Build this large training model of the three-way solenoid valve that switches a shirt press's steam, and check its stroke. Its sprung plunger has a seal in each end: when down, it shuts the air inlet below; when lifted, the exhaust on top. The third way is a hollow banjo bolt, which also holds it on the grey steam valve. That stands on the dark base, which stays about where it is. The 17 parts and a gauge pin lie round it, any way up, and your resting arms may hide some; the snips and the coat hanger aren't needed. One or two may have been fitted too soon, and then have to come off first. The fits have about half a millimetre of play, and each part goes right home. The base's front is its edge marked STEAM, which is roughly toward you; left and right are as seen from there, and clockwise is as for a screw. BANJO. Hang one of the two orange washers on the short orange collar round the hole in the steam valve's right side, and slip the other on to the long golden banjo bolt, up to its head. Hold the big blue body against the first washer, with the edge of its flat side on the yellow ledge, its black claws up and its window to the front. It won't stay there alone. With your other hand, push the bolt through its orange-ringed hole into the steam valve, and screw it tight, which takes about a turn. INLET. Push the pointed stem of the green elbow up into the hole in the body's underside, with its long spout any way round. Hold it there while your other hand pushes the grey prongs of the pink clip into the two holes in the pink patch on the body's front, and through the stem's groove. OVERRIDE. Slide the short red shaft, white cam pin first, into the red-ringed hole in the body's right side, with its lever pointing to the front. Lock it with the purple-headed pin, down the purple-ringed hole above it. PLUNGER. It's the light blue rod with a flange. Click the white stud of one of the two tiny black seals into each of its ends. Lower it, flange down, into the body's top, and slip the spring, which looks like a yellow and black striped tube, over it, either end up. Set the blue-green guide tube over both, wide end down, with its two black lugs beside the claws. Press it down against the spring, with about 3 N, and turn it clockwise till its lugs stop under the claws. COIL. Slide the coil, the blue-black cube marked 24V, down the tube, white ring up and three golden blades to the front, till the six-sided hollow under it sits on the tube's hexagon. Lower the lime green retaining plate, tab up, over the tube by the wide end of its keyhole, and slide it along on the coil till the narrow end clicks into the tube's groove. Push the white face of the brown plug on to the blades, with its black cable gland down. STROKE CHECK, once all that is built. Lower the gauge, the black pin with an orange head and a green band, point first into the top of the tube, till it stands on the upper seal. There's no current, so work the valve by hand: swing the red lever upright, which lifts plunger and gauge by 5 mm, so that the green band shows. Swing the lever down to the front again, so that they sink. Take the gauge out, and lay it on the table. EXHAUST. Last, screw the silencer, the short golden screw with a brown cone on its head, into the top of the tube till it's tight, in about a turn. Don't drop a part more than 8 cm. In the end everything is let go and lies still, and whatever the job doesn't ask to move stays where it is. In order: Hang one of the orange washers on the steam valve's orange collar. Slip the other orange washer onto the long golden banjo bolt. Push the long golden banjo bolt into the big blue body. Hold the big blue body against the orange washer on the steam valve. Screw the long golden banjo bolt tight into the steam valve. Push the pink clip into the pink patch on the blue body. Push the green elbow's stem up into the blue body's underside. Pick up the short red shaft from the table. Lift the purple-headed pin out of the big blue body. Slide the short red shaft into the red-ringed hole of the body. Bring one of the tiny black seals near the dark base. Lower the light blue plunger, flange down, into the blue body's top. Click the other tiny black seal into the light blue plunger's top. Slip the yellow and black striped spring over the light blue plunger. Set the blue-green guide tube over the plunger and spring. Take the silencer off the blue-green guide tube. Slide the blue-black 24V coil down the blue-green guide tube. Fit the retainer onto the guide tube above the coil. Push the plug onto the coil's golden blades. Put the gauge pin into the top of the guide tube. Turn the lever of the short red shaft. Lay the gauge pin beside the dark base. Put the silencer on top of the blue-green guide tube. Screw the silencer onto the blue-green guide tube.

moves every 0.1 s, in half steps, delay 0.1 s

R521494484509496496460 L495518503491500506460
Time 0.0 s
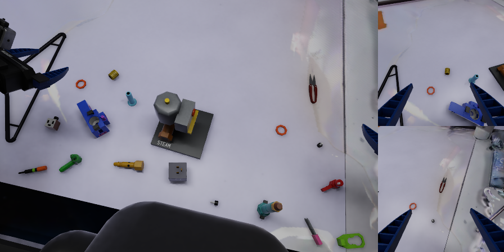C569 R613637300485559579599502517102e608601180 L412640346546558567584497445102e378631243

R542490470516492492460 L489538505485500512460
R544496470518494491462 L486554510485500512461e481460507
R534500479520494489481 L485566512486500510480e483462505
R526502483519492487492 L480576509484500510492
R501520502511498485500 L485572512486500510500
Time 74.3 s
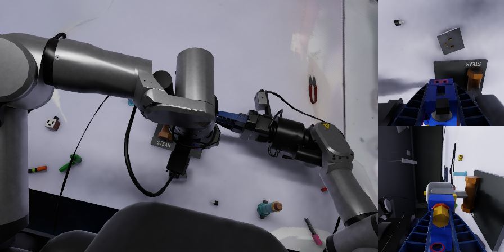C569 R515662317405500531498600495026e586635238 L504665297500600499405500532044e442574292

R497500495454498514490e498504499
R497498495455498516490
R500500500500500500490
R500500500500500500490
R500500500487500505490
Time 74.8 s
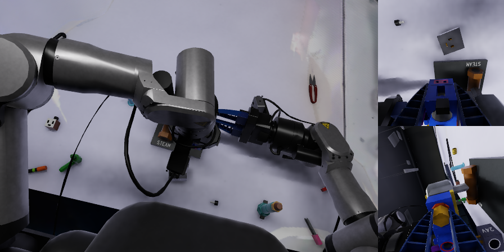C569 R515662317405500530491596472026e586635238 L504665297500600499405500532044e442574292

R500500500494500502490
hold
hold
hold
hold
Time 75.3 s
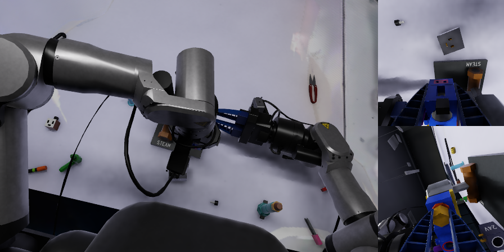C569 R515662317405500530491595470026e586635238 L504665297500600499405500532044e442574292

R500500500498500501518 L500500500500500500518
R500500500498500501518 L500500500500500500518
R500500500500500500514 L499500502500500500515
hold
hold
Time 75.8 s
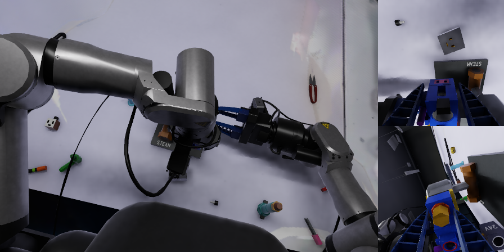C569 R514662317405500530490595469042e586635238 L504665297500600499405500532061e442574291

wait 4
R512500497 L500488500
R521500492 L500478500
R536498488501500496500 L504452499
R544496486500498492500 L502434499
R529496490500498494500 L504452501
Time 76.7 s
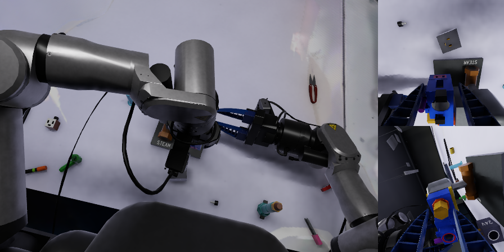C569 R521661315405503530493595469042e589632237 L503656297499600499405500531061e440572291

R520492489501494481500 L501466496491496498500
R521488484502488468500 L497464488481490499500
R532482481505486464482 L495476489474484496468
R531484477505486464482 L492496486468482496468
R534486472504486462491 L485506483465482495482
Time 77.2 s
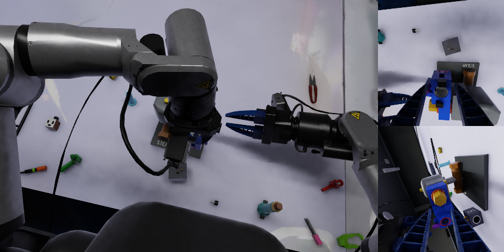C569 R528659311406527522520594472026e598620235 L502650295502598481403506521032e437572291

R535488468502484462500 L485504483466480490500
R538490463503484464500 L481504484468478488500
R541490460503482464500 L478506485470478487500e452512500
R544494453501482465500 L475508484471478485500e446510498
R546496453502482467500 L470508487474476486500
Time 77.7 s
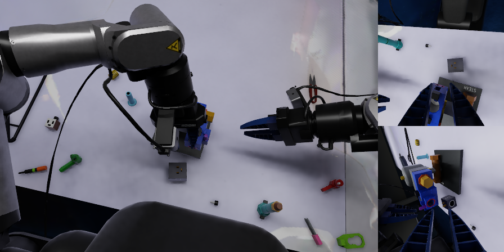C569 R538657301418556510554582479025e604605233 L497651291520588456402521499030e426578292

R548500446500480467500 L467510484474476486500
R548500446500480467500 L467510484475478484500
R530500465501488479500 L480506489485486489500
R530502463499488482500 L481506491487486491500
R541508450497484474500 L476504486482480486500
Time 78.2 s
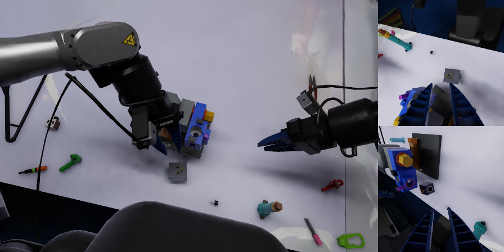C569 R549657290433574499574566489025e607595229 L491652288538576447407530477030e411584289

R535502460499488480500 L475508490485482489500
R533504458499488482500 L475508490487484489500
R542510448498484476500e505462480 L472506489486482485500
R539508451496486478500e504462482 L470510489486482487500
R541510452496486478500 L472508489489482488500
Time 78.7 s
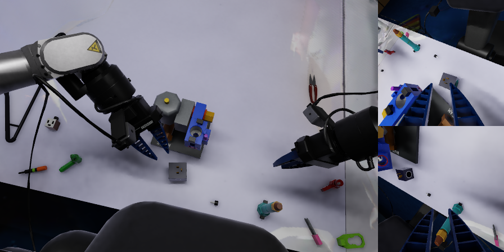C569 R559659278450586490587550498025e609588224 L483654286555563446417536458030e398587283

R544514445496484478500 L470508489488480487500
R540512446497484480500 L468508490489480488500
R540516446497484480500 L468508490489480488500
R541518444496484478500 L466508490489480488500
R543518441494484479500 L464512491489478488500
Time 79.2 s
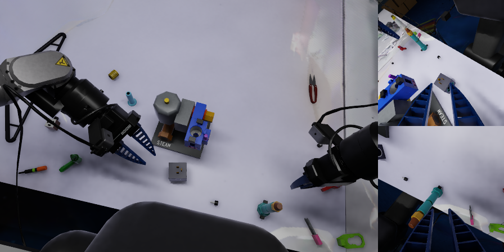C569 R569663264470594482594532510025e609582219 L475656285571551452431541441030e387589274

R541522442493486481500 L464512491489478488500
R541526442493484481500 L464512491489478490500
R542528439492484479500e499482482 L464512491491478490500
R523516463495490487500e499484490 L477508492492486494500
R522518467497490488500 L475510492493486496500
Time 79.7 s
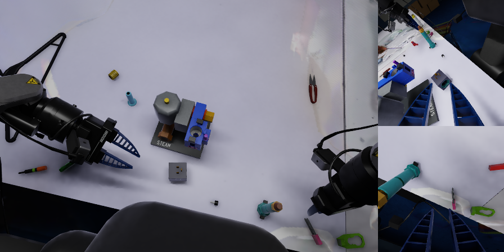C569 R579668251487596475596518520025e610580215 L466659283583541463446541426030e379590265

R532530456495486483500 L467508494494480491500
R535538443491486480500 L459514492492476492500
R524536457492488484500 L454516491489474490500
R513532470493490489500 L454516491489474490500
R507528480496492493500 L457516493492476494500
